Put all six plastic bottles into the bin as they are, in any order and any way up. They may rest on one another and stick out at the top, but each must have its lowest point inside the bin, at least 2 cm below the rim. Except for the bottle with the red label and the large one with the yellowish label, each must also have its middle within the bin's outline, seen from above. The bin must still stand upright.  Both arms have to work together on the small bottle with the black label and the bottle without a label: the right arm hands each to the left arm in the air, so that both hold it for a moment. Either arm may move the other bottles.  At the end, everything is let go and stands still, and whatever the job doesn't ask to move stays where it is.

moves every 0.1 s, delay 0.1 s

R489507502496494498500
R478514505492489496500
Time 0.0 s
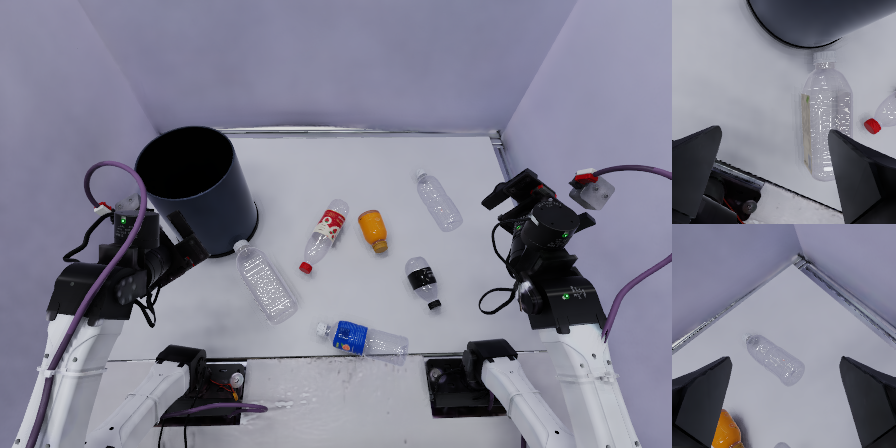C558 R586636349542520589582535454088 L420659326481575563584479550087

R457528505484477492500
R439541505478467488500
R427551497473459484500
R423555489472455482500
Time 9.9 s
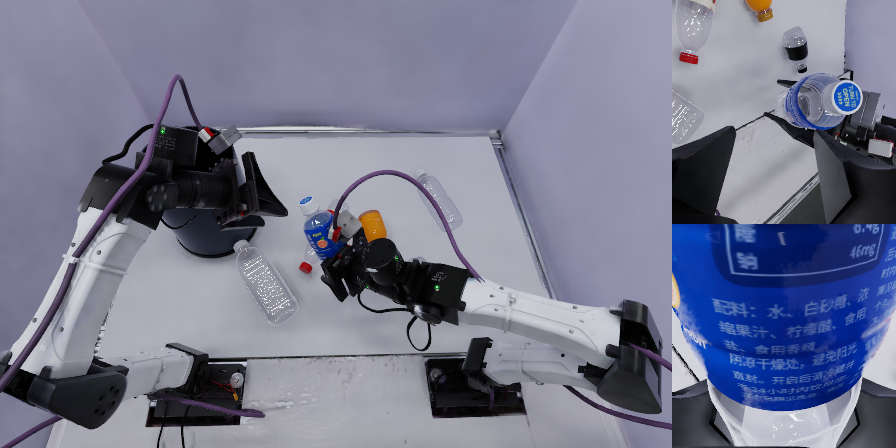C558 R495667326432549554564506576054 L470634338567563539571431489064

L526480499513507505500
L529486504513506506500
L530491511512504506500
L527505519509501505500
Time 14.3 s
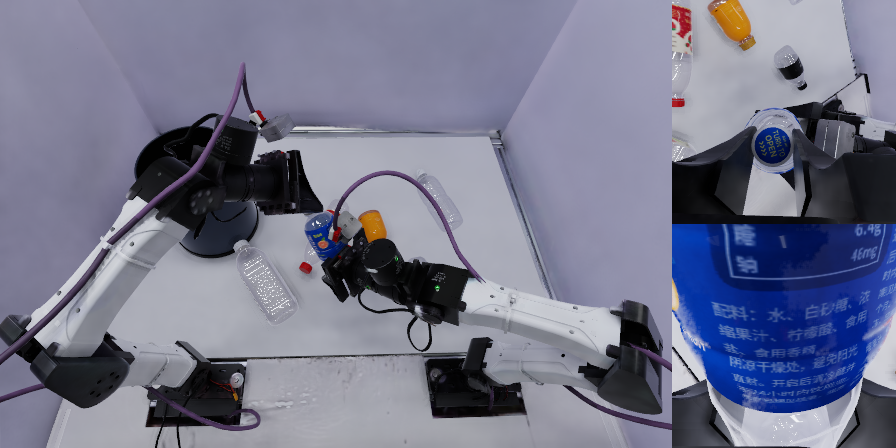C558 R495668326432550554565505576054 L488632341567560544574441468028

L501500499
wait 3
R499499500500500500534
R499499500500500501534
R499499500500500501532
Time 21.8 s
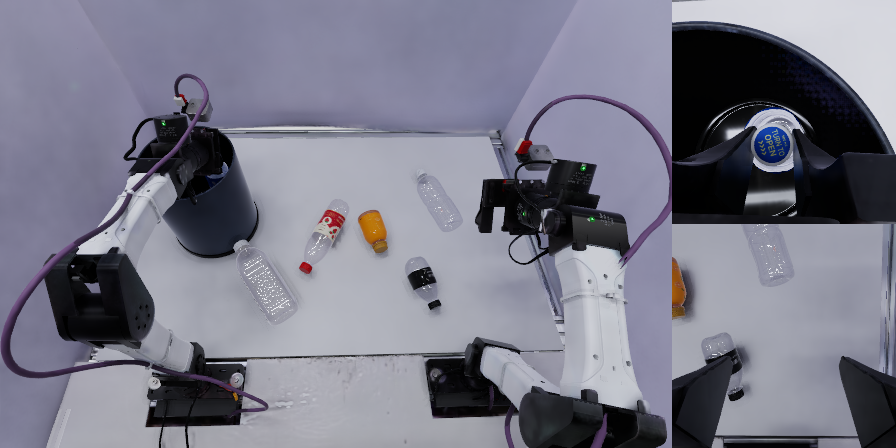C558 R582652348498571570600500503087 L424662396504555583600500495028

L499500498
hold
L499498499
L499498499
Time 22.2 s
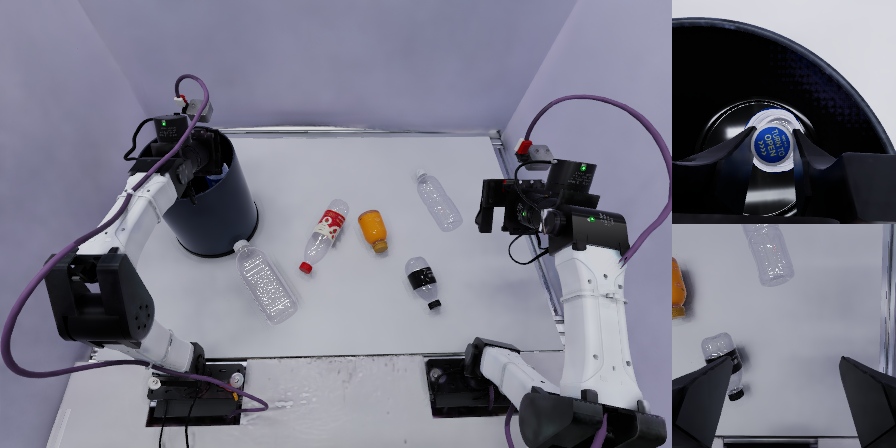C558 R582652348498571570600500503087 L424663396504556583600500495028

L499498500
L499498500
L499498500
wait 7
L500498500501500500520
L500498500501500500520
L500499500500500500519
hold
hold
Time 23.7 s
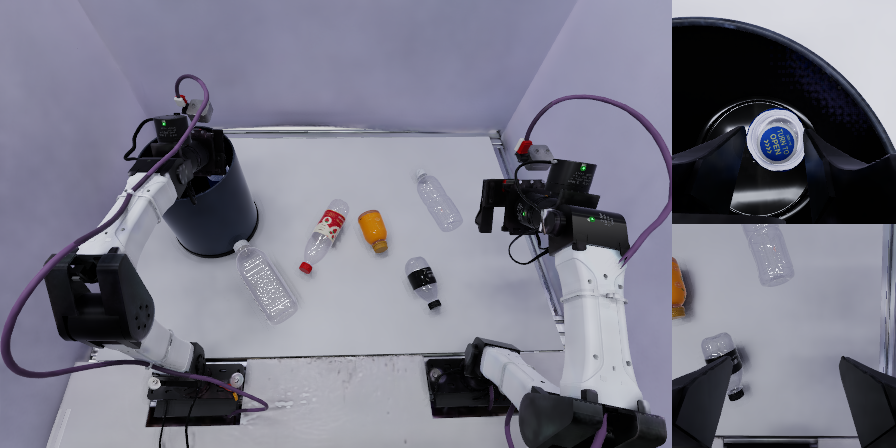C558 R582652348498571570600500503087 L424663396504556583600500495047

hold
hold
R492499507497501504500 L497489495
R484499514494502507500 L495480490
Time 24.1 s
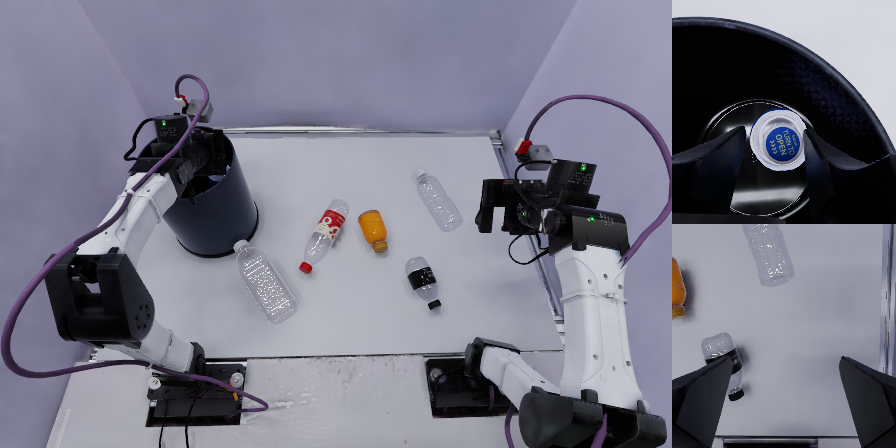C558 R582652348498571570600500503087 L424662396504556583600500495047

R466499528488505511500 L492463485502501499500
R450498536484508514500 L490451483504501499500
R436503537480512513500 L489442483507500499500
R432509533479516512500 L491440485509500500500
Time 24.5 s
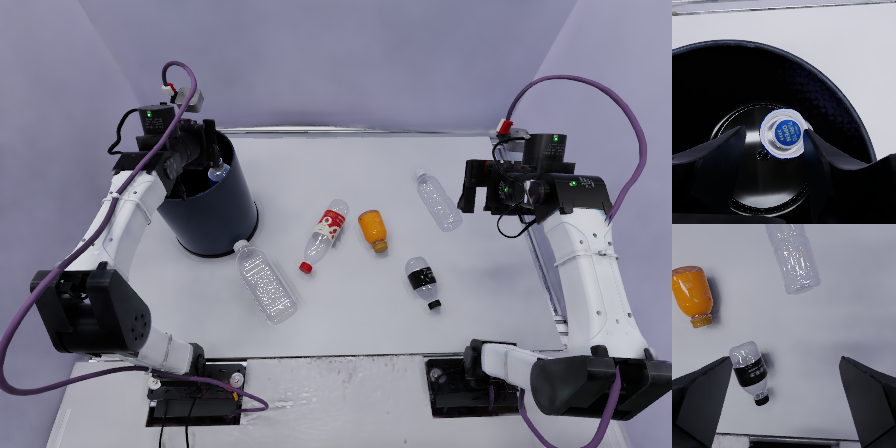C558 R571653359491578562600509502087 L422650393505551586600500494047

R430512523480518508500 L494440482510500500500
R431514518481519506500 L494438480510499500500
R431520511483519502500 L490447464502496499519
R431523506484519500500 L488455451494493499519
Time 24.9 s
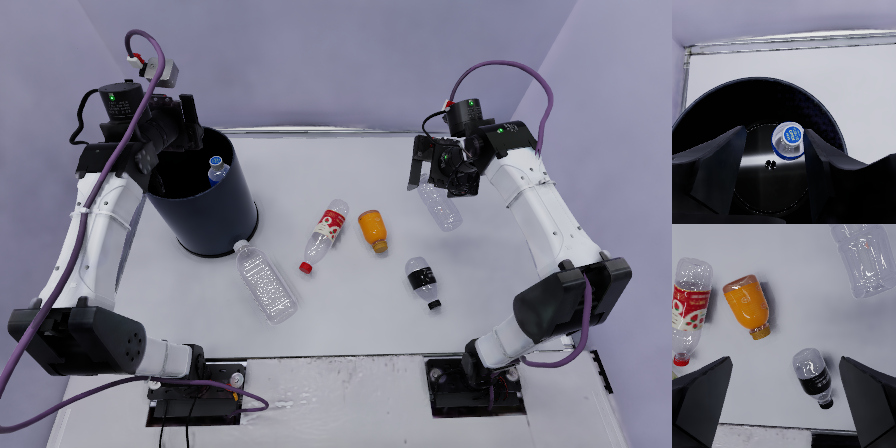C558 R546658370489588547598517491087 L420627388505538592600501495049

R431527499486519497500 L487482440482491498514
R432528495488518495500 L486508435473488498500
R435531489490518494500 L486530443470488498500
R437533484492517492500 L487541453470489498500
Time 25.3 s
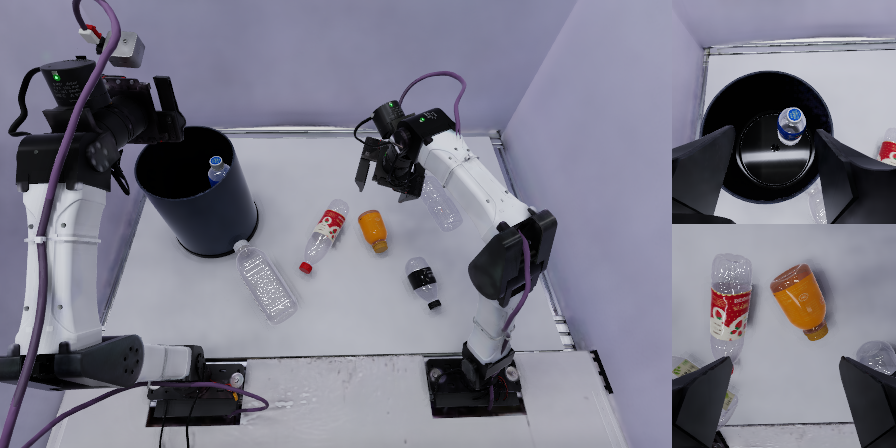C558 R521667373494593536596515478087 L419611373501541591600501498065

R441535478494516491500 L490537469477491498500
R443535475496516490500 L491527482484493498500
R452534473497514490500 L492519492490494499500
R460531473499514490500 L493514497493494499500
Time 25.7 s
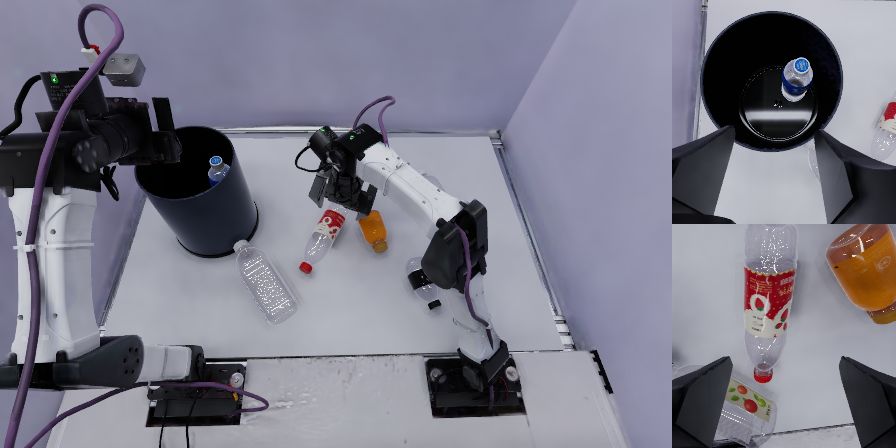C558 R500678369501595531595509469087 L418617364498556583600501502065

R476524476500512491500 L494512500495495499500
R487516481501510491500 L494511501496495499500
R500506488501507493500 L495509502496496499500
R506499495501505494500 L496509503497497499500
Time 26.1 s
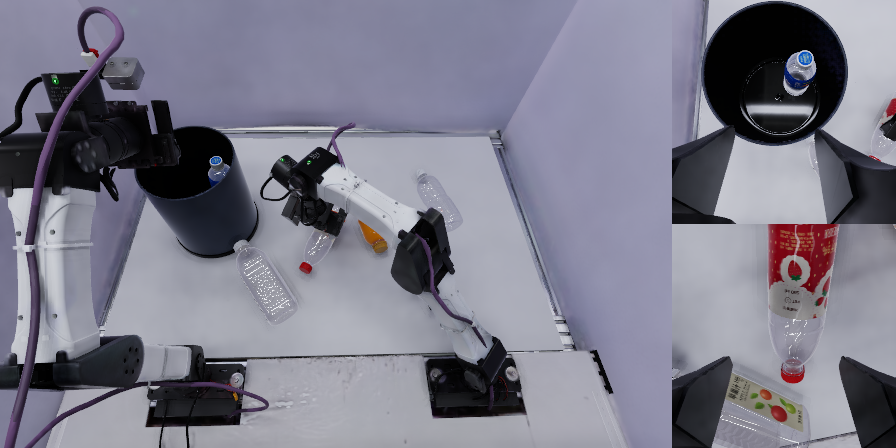C558 R484689362508595530592504461087 L417618363496558581600500505065

R511497496500504494500 L498508503497498500500
R512496497500503494500 L499505503
R512498496500502494500 L500503502
R512499496499501494500 L501502501
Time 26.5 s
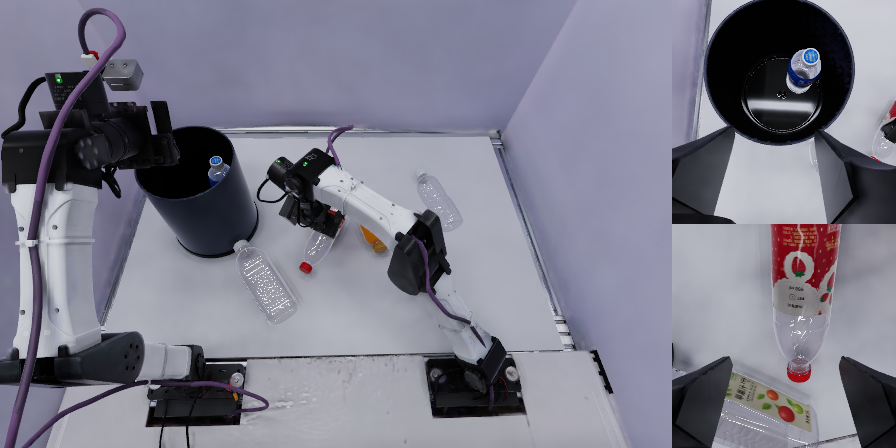C558 R483688362510594531591505458087 L415620363493560579600500508065

R510500496499501494500
R508500496499500496500
R504500498
R502500498
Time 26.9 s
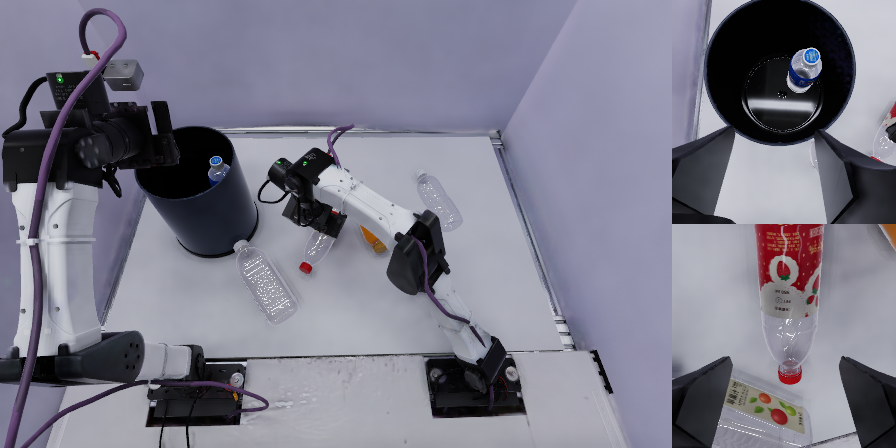C558 R486688361514594531590501457087 L415620363493561579600500508065

R501500498
hold
hold
hold
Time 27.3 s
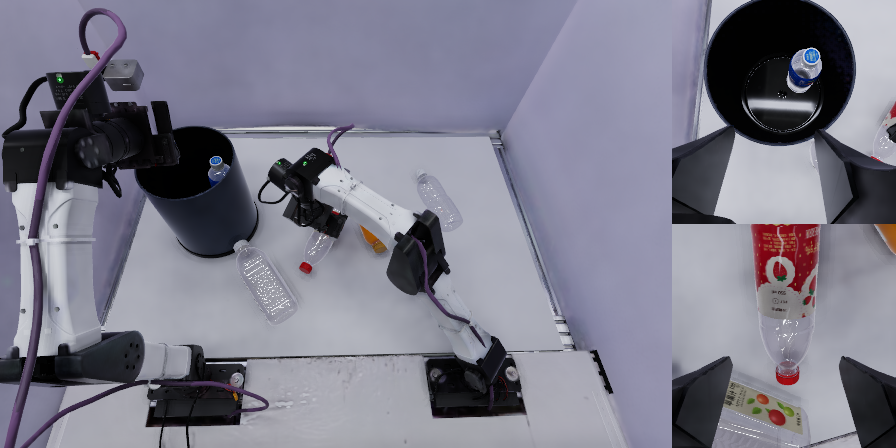C558 R486688361515594530590500457087 L415620363493561579600500508065

R499498499
R498497500
R498497500
R498497500
R498497500
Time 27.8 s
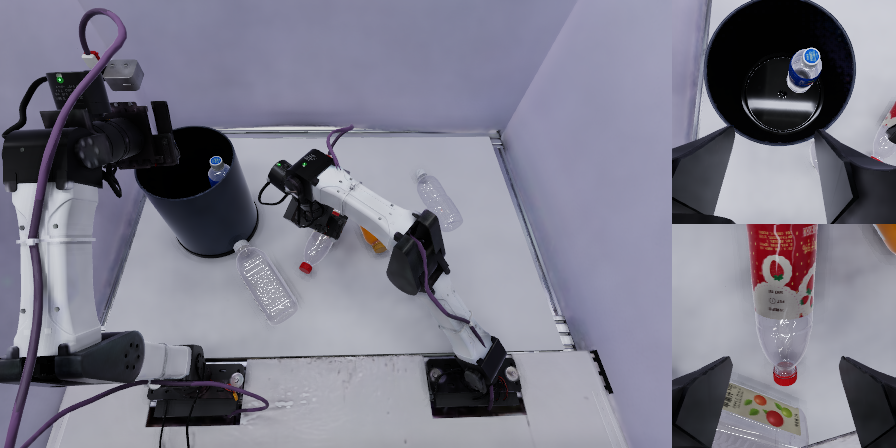C558 R487689361516594530590498457087 L415620363493561579600500508065

R498496501
R498496501
R499496501
R499496501
R499496501
R499496500
R499497500
R499497500
R499498500
hold
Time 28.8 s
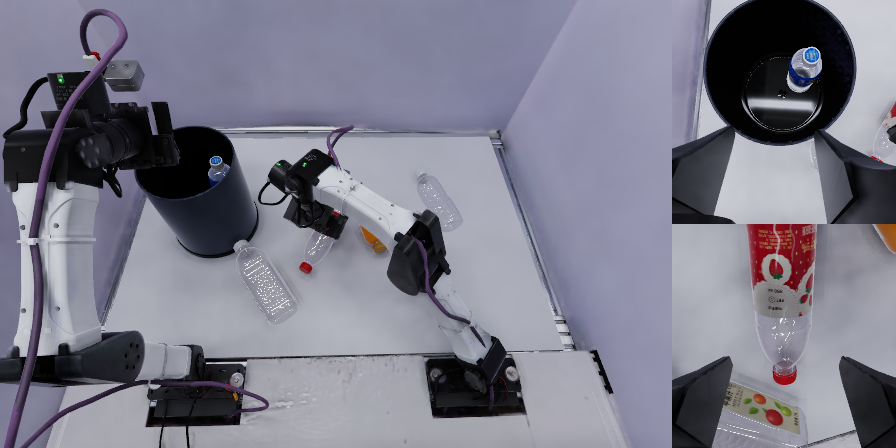C558 R487689360516594530590499457087 L415621363493561579600500508065

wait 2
R500509501
R500518502
R500534503
R499547505
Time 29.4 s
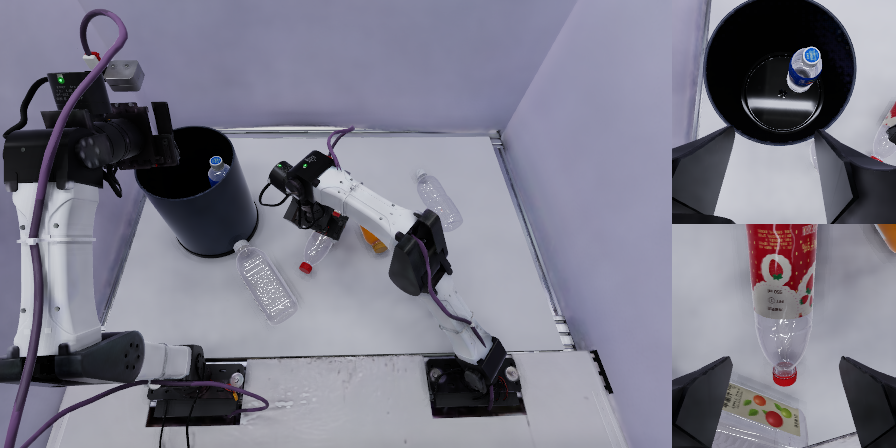C558 R487690360516594530590499457087 L415621363493561579600500508065

R499552508
R498551511
R498542512
R498536512
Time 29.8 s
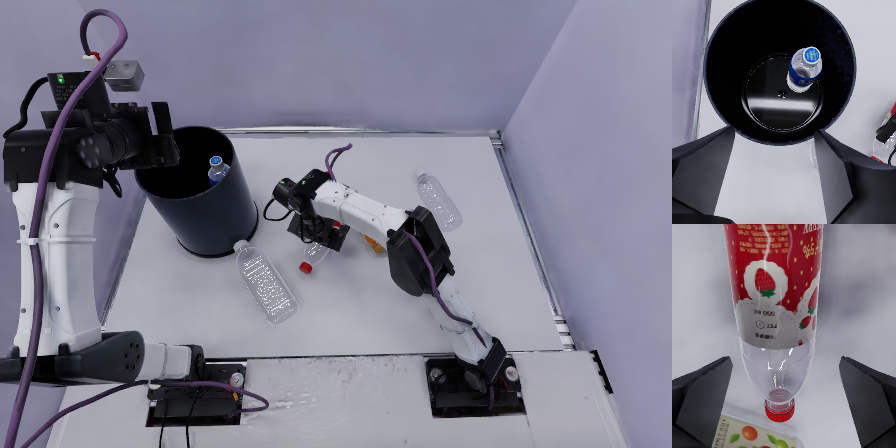C558 R488702360517594529590497458087 L415621363493561579600500508065

R499527510
R502521508
R504517506
R506517503
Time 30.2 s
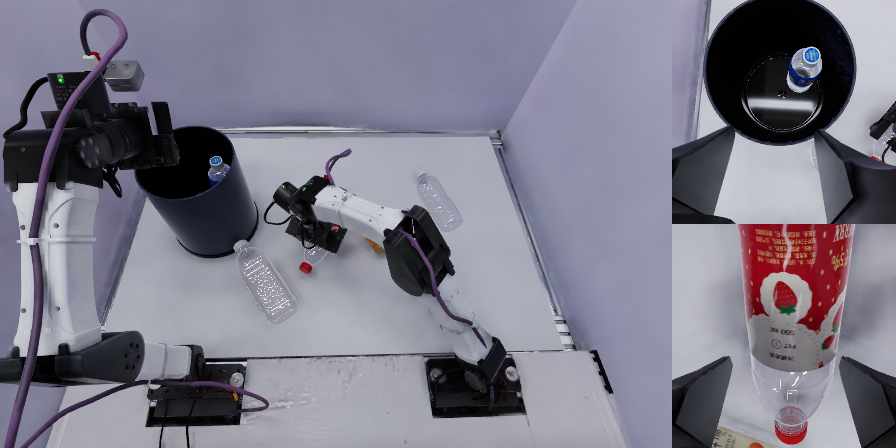C558 R485707362513594532591502458087 L415621363493561579600500508065

R508517502497500497500
R509517501497500497500
R508517500497501497500
R506516499497501497500
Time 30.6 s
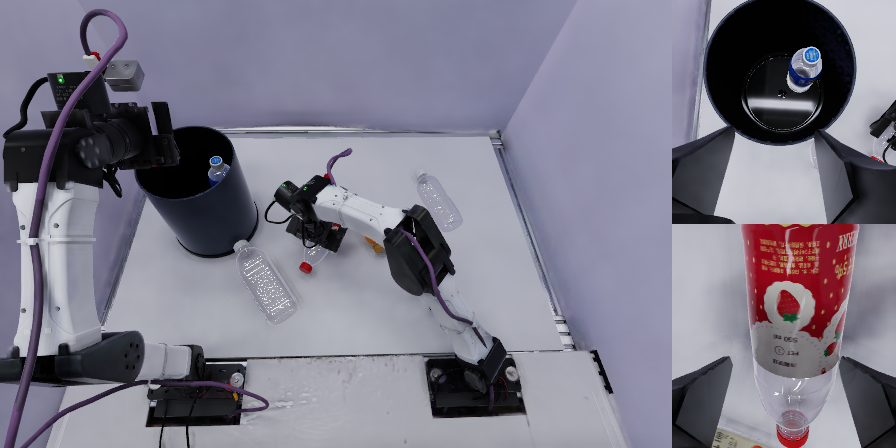C558 R486708363513594532591502458087 L415621363493561579600500508065

R503512498498500498500
R500507498
hold
R498498500
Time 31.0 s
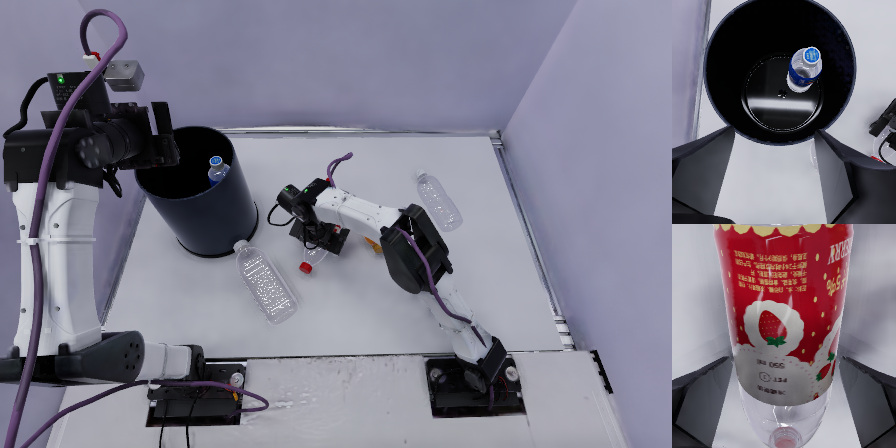C558 R488712362515594530591499458087 L415621363493561579600500508065

R499498500
R499498500
R499498500
R499498500
R499498500
R499498500
R499498500
R499498500
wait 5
R500498500500500500460
R500498500500500500460
R499498501500500500460
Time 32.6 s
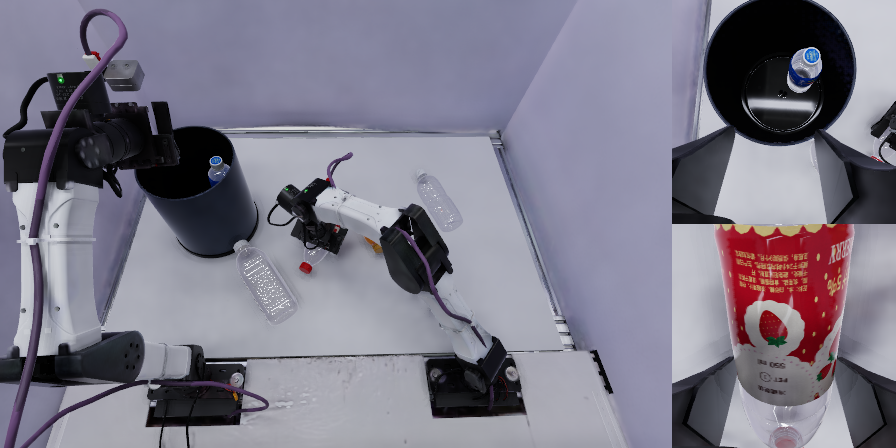C558 R487712362515594530591499458065 L415620363493561579600500508065

R499498501500500500460
R499498501500500501460
R499500501500500500460
R500501500500500500460
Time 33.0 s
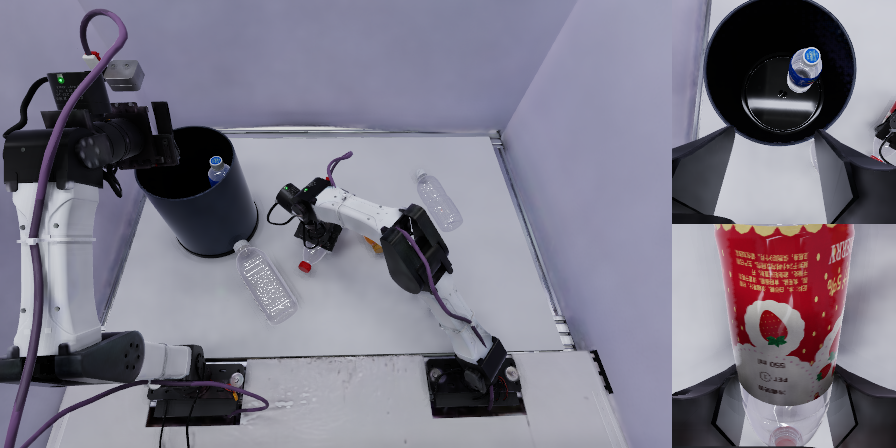C558 R487711363514594531591500458052 L415620363493561579600500508065

R500489501501501504490 L509501501501507501500
R500478502501502508490 L517502501501514503500
R495454506502506520490 L535503501503528506500
R492431511503511532490 L551502502506541509500
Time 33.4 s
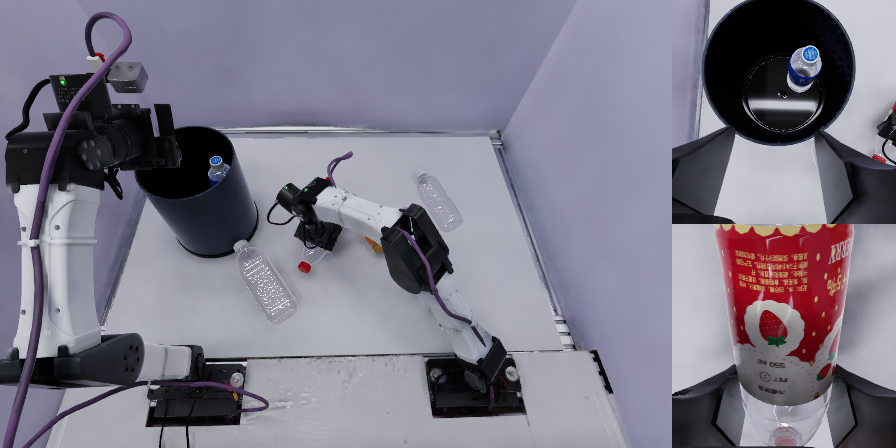C558 R487711362513595529591501458052 L417621363496560580600503503065

R488413515502517544490 L563502499509550511500
R483407517500521552490 L568500497513555512500
R483410511495520556490 L570497493517557512500
R482415504491518558490 L571495490520558511500
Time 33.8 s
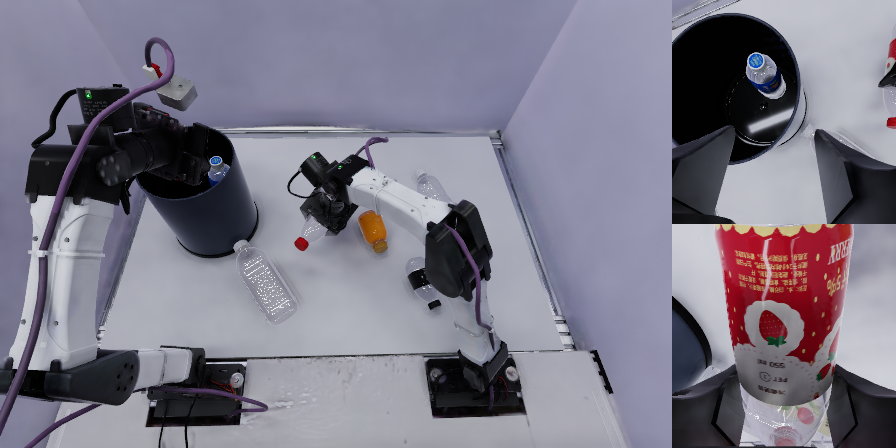C558 R486690366487594531581528448052 L431623362521558579594512467065

R487413496488514559490 L571493485523558510500
R491405492488510560490 L571491481526558508500
R496403487489506556490 L569490475529557507500
R500405484491502551490 L568489469531556505500
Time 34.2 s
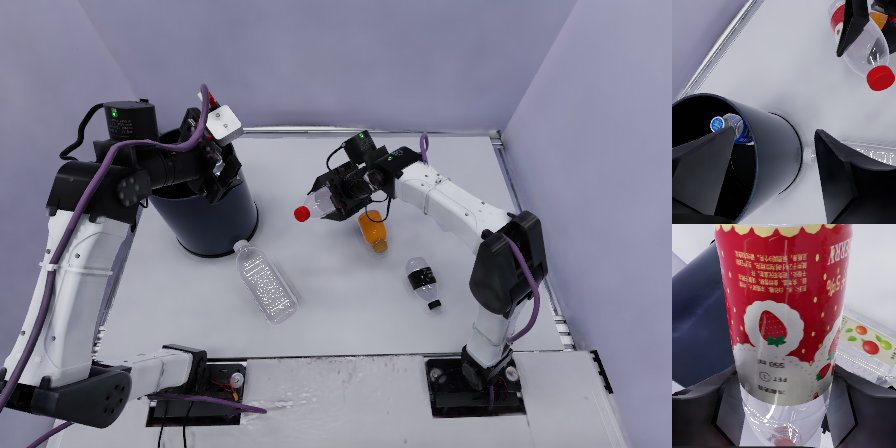C558 R487665366444578529543557430052 L452624357559548565557533425065

R500423483493498541490 L562488466531552502500
R501441483494496532490 L556487465530549500500
R498463488496496522490 L543488470524539498500
R497478492497497514490 L534490474519532498500
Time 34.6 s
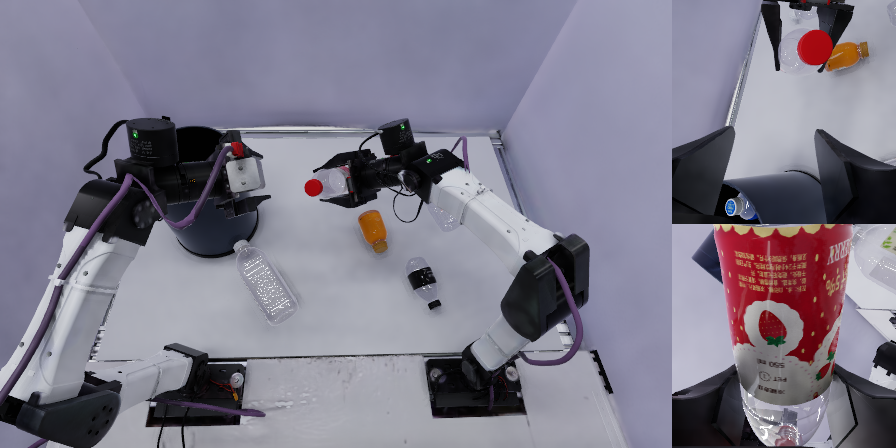C558 R489645363421556527520564425052 L469622349583535543517557419065

R497486495499498509490 L522494482512521498500
R498488497500498507490 L514497487506514498500
R499490497501498506490 L509500491502508498500
R500491498501499505490 L507501493499506498500
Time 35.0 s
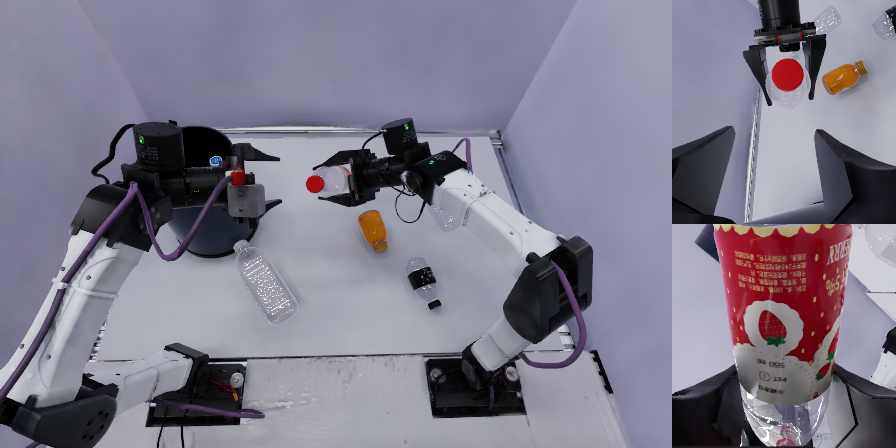C558 R488643362418552524517563424052 L475619345590530532504568426065

R500492498501499505490 L506503494498505499500
R501493499502500503490 L505503495497505499500
R500494500 L504503496497504499500
R500497500 L503504497496503500500
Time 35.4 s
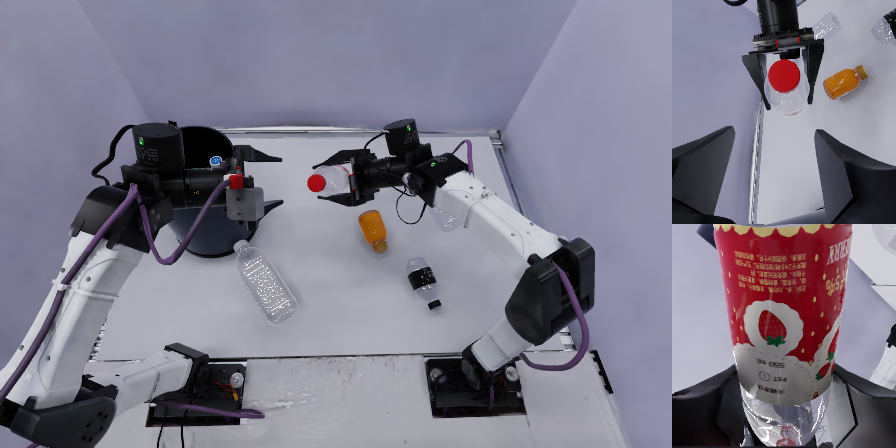C558 R488641361416548524515564424052 L476618344591528529502569428065

L502505499496501500500
L501505500497500501500
R500502500 L500503500
R500502500 L499502499
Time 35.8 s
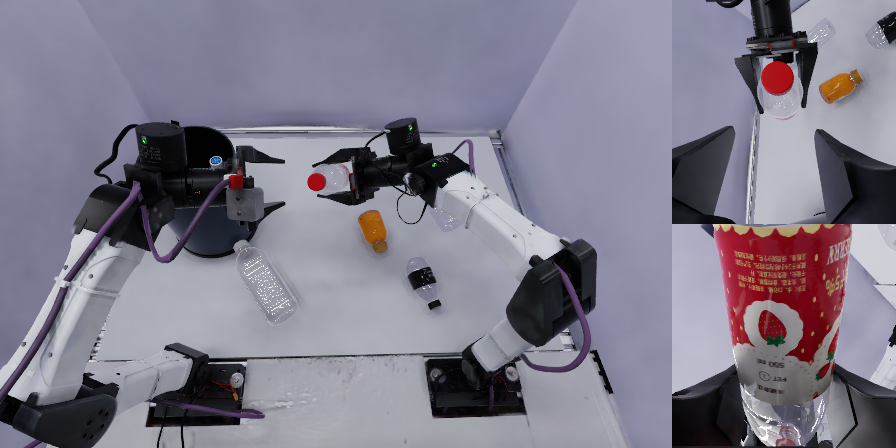C558 R488640361415547524514565425052 L476619343592528527501568427065

R500502500
R500502500
R500502500
R500502500 L499499502
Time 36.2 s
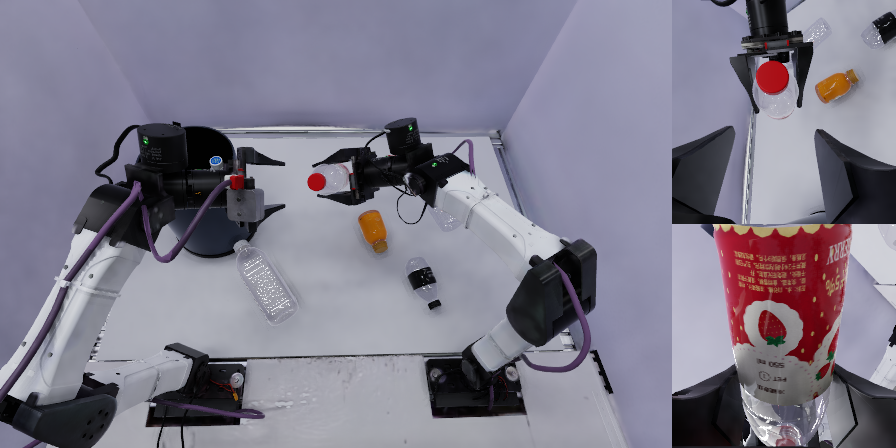C558 R488640361415547524514565425052 L476620343592529526500567426065

R500502500 L499499502
R500502500 L499498502
L499498501
L499498501
R500502500 L499498501
L499498501
L500498501
L500498501
L500498501
L499498501
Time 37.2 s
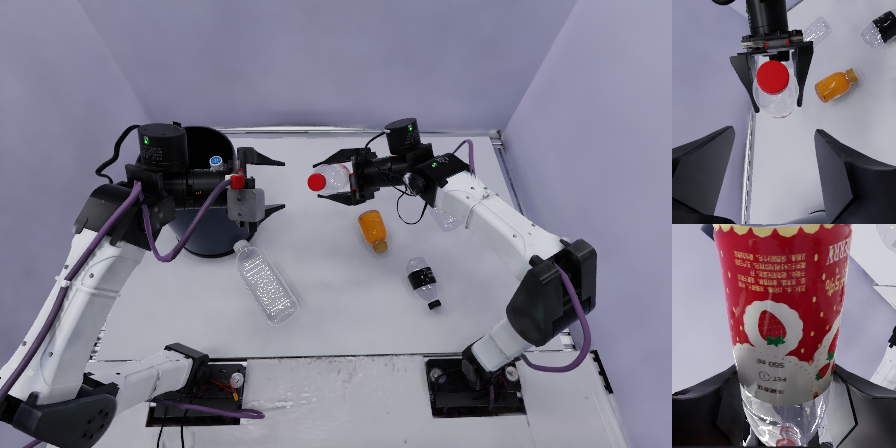C558 R488640362416548525514564425052 L476620343592529526500567425065

L500498501
L511501504
L522504507
L535508511
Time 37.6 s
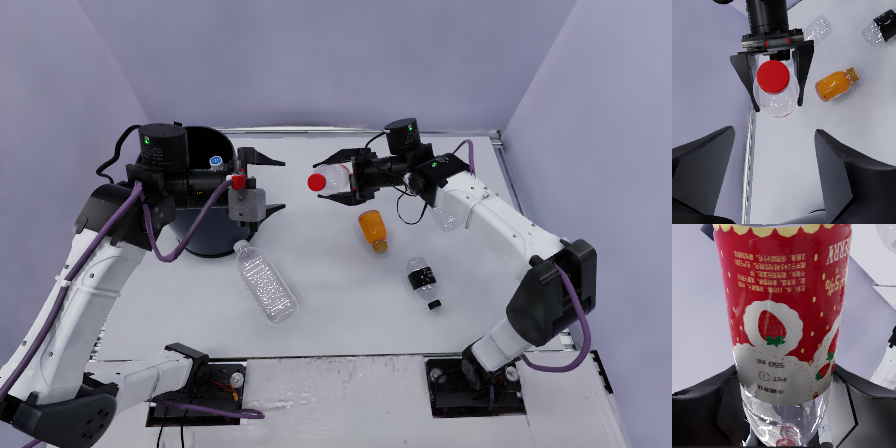C558 R488640362416548525514564425052 L476620343592530527500567426065

L540511516
L536514519499497498500
L531515519499496498500
L518513516498496498500
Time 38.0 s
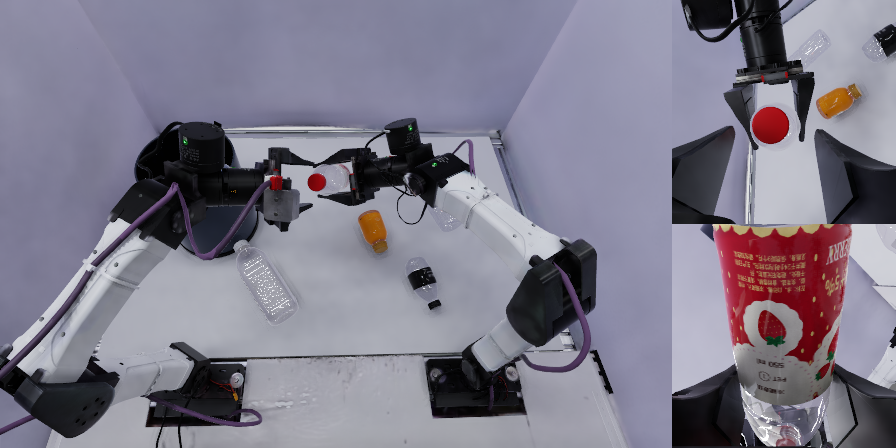C558 R488640362416548525514564425052 L490622344593529523497568427065

L510509511499496499500
L503507507499497499500
L502507504
L501508502
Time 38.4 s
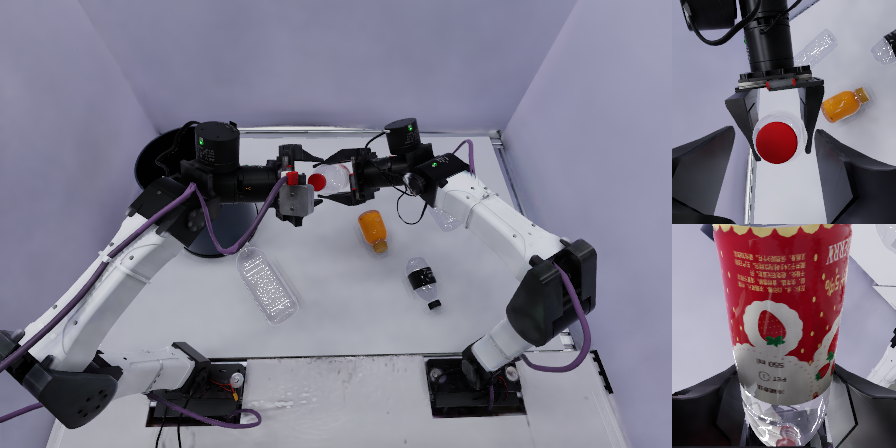C558 R488640362416548525514564425052 L493623347592529526500568427065

L501509502
L501508501
L501505500
hold
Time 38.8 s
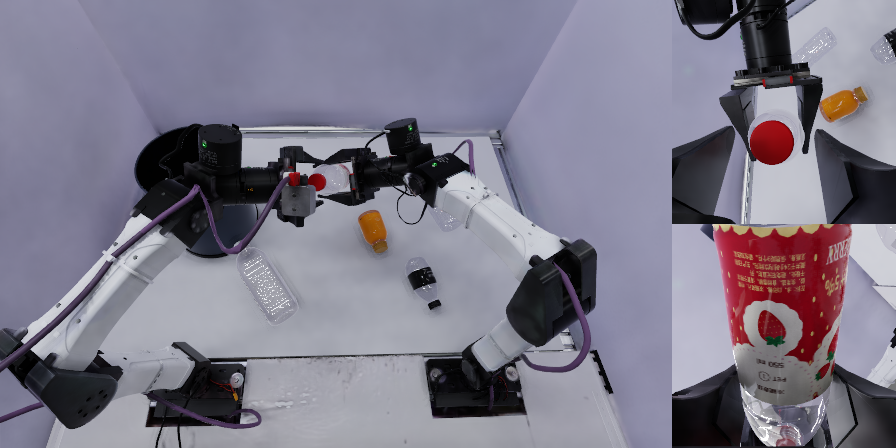C558 R488640362416548525514564425052 L493625348592529527500567426065

hold
hold
hold
hold
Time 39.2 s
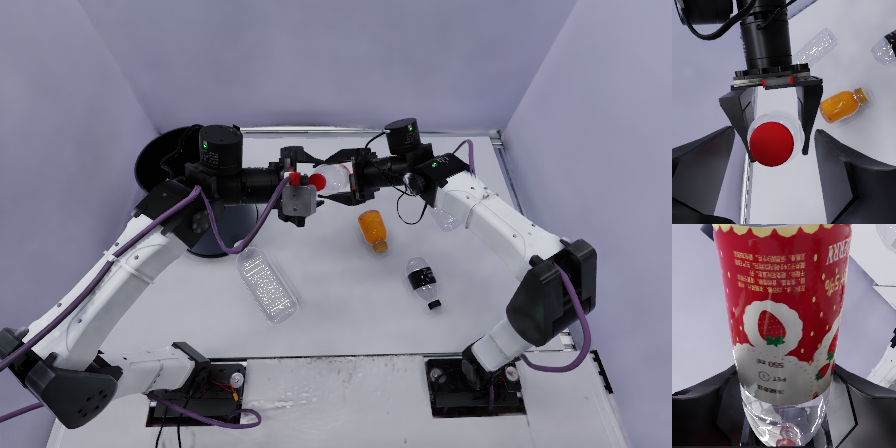C558 R488640362416548525514564425052 L493625348592529527501567426065

L499500499500500500460
L499500499500500500460
L499500499500500500460
L499500499500500500469
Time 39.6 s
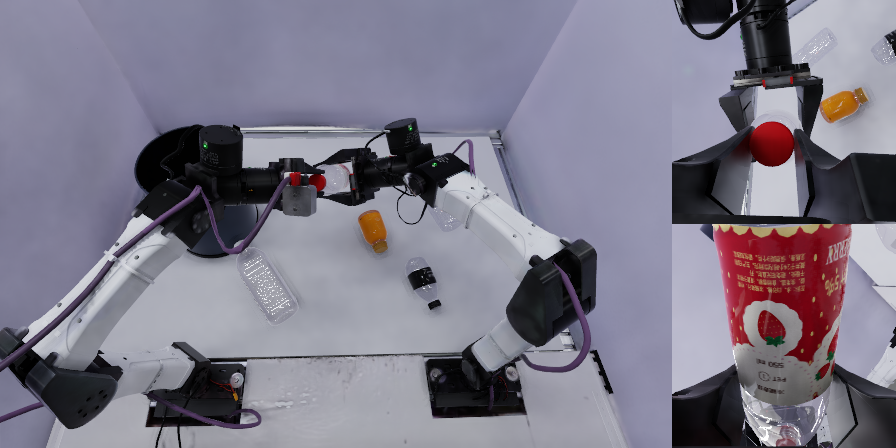C558 R488640361416548525515564425052 L493625348592529527501567426031

L499500499500500500470
L499500499500500500470
hold
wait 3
R500500501499500500536
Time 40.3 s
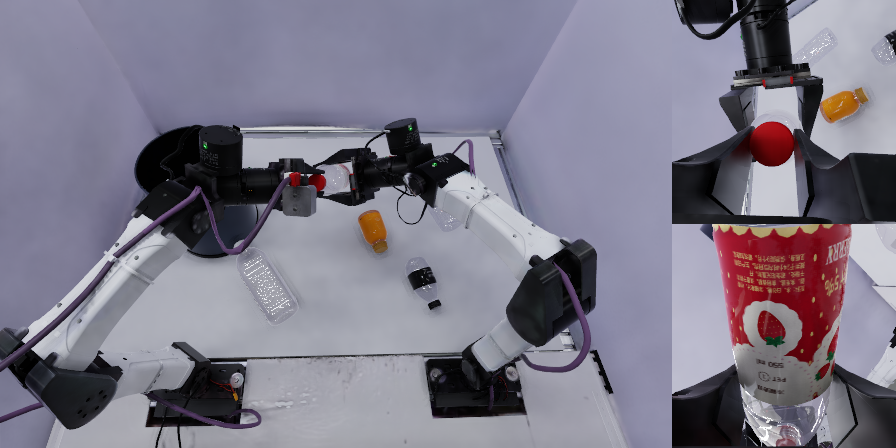C558 R488640361416548525515564425052 L493625348592529527501567426030

R500500501499500500536
R500500501499500500533
hold
hold
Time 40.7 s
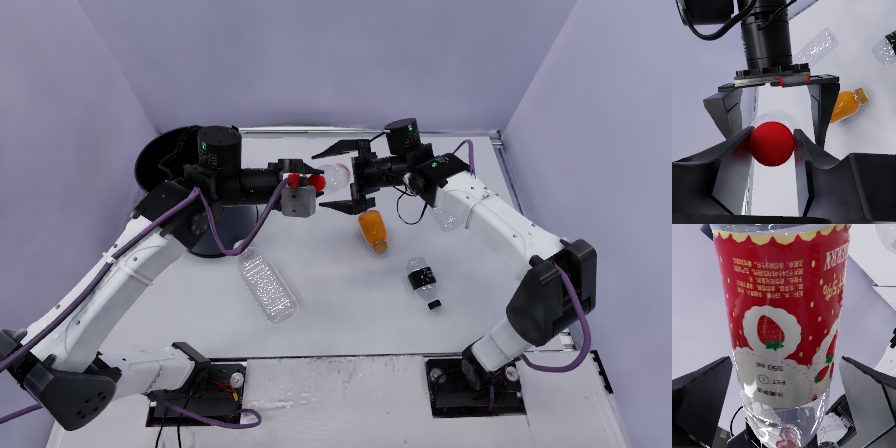C558 R488640361416548525515564425087 L493624348592528527501567426030

hold
hold
R510494498500500501500
R521488495
R535479491503500501500
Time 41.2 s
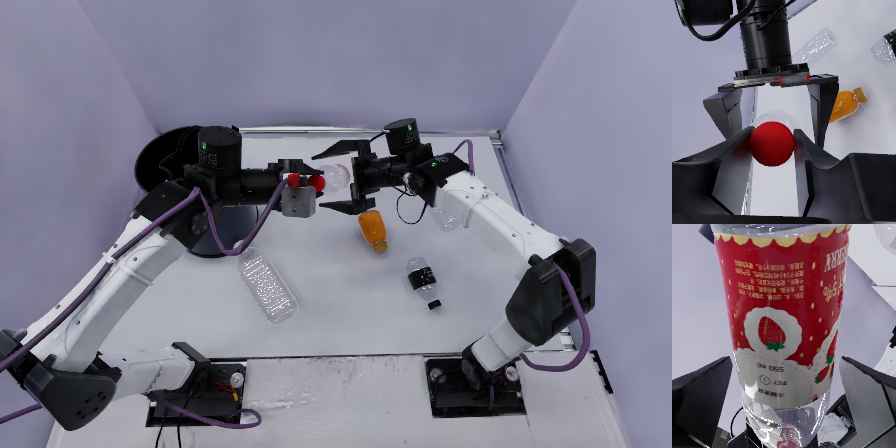C558 R489641362416548524515563424087 L493625348592529527501567426030

R546471484505500501500
R554466476511499499500
R558468470515499497500
R566485472523498488500 L495493508499495499490
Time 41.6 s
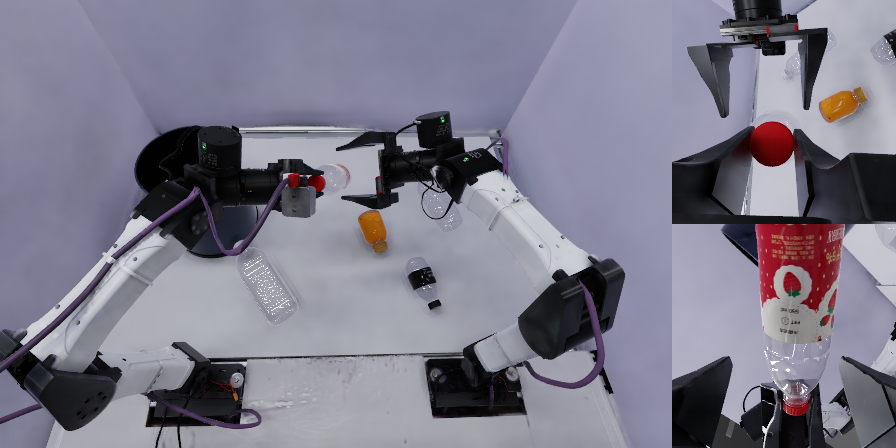C558 R502633361417546530511567426087 L493625348592529527501567426030

R572502475531498479500 L488486515499491498490
R573523482535497468500 L475473526498481495490
R572538488537497460500 L463459537498472492490
R571545493536495453500 L450444544498465488490
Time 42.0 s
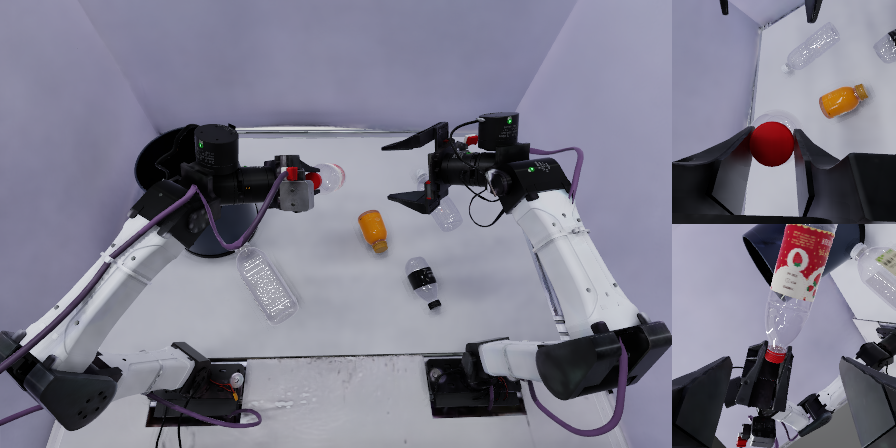C558 R521627356423546544517581445087 L491625349591529530504565424030

R572549497535494448500 L443438545498461486490
R576548497531493444500 L435437541498459483490
R579547495528491440500 L432439537497458481490
R583543491523490438500 L427444532497457478490
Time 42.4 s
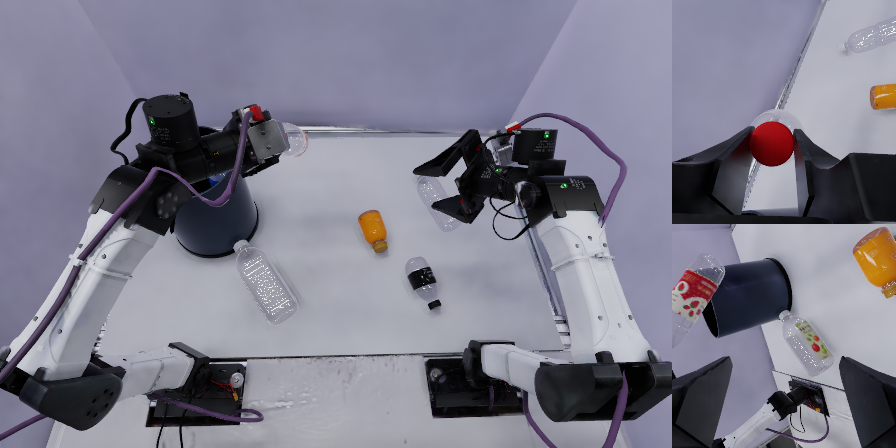C558 R541636356444556560552581473087 L476609361578520559536562430030

R586540488518489436500 L423445527497456476490
R582535484512488438500 L417453522496455474490
R578531481506488441500 L412459519495453472490
R563524482502489451500 L408472515494452470490
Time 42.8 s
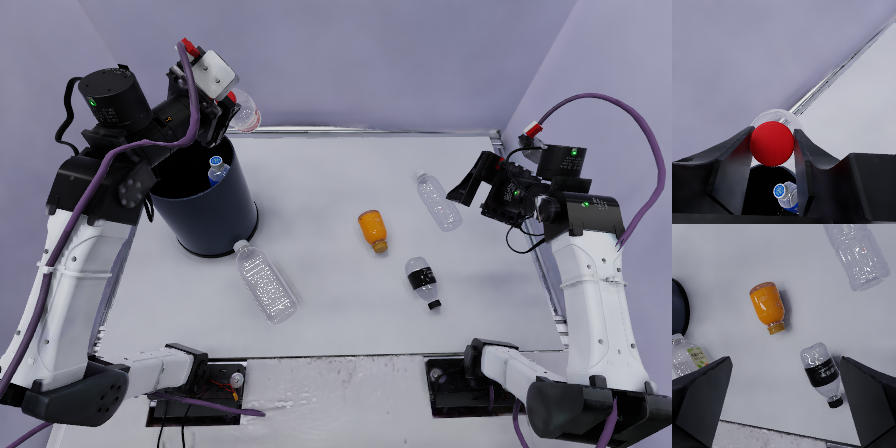C558 R564646354473565571589545492087 L455594369552510585571549450030

R551519483499491460500 L407482511493451469490
R533515488498494474500 L415497507492454471490
R520512491498496483500 L422505504492457474490
R512510494498498490500 L440508501494466479490
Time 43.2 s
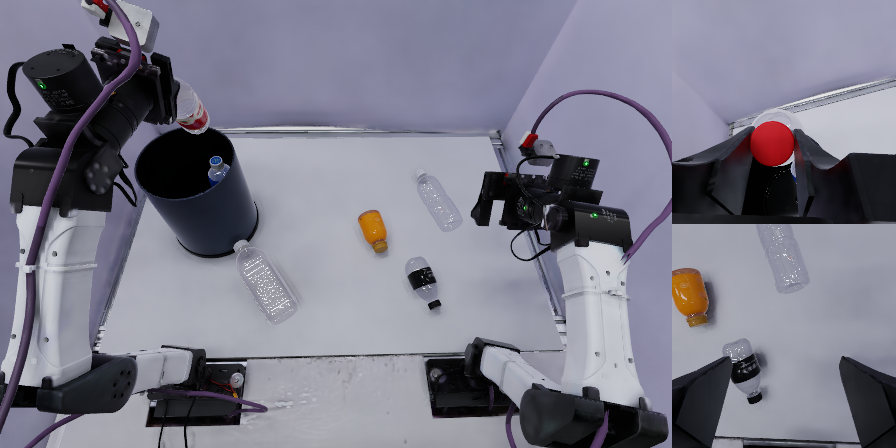C558 R579650350494569572600507502087 L427590374508510599597522490030

R508509495498499494500 L452507499495472484490
R506508495498500495500 L469500497499481490490
R505508495498500496500 L481493497502488494490
R505507496499500497500 L488489497504493497490
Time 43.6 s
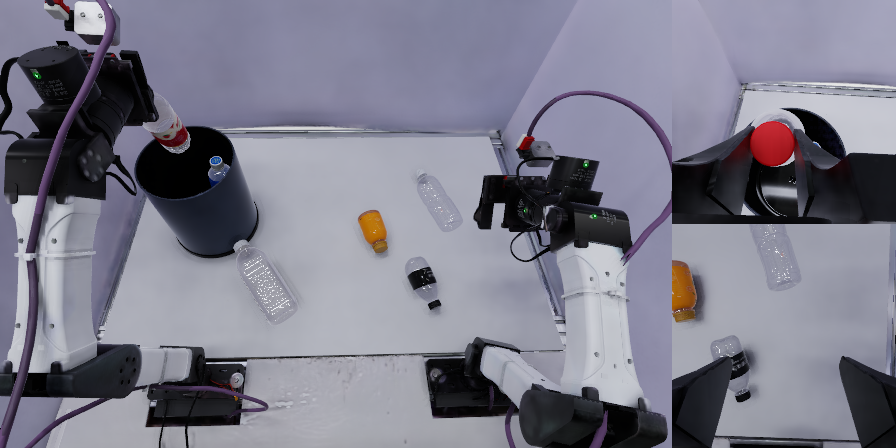C558 R580651349495570571600503504087 L415595375487519597599508512030

R503504498 L490487498504495499490
R502501500 L491487498504495499490
L492487498504496500490
R500499502 L493487499504496500490
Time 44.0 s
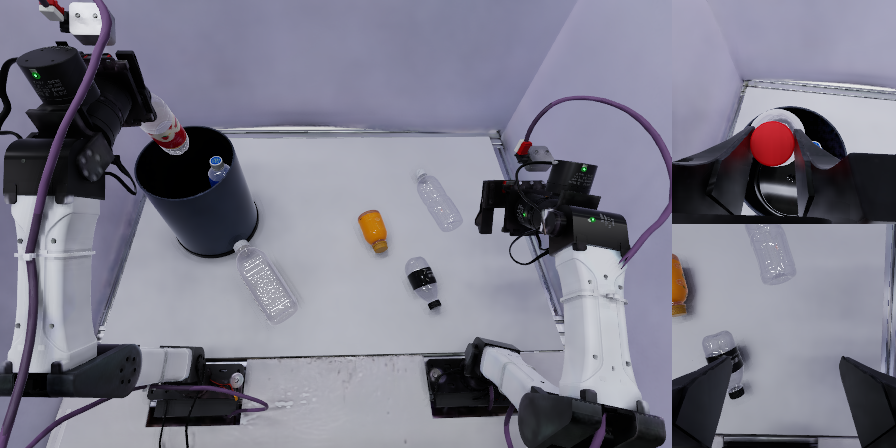C558 R582653348497571570600500504087 L414595374483519597599506516030

R500499502 L495490500503497500490
R500499502 L497494501
R500499502 L499497502
R500499502 L500500502
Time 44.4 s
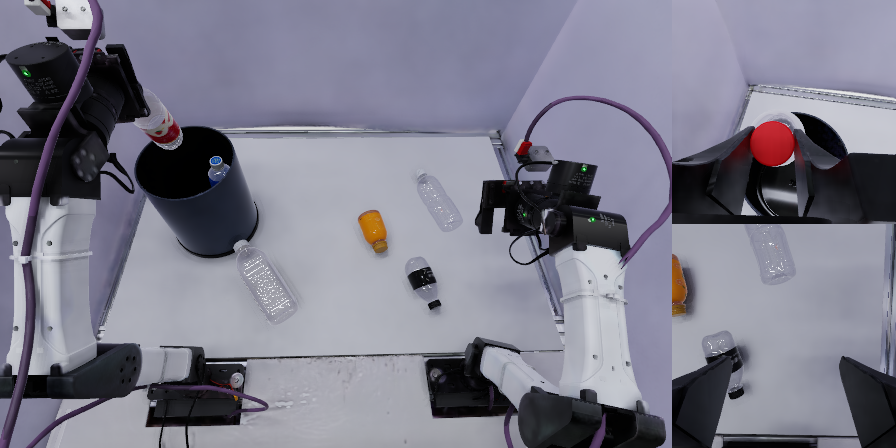C558 R582653348497571570600500504087 L412592373480517597598505519030

L501500502
hold
hold
hold
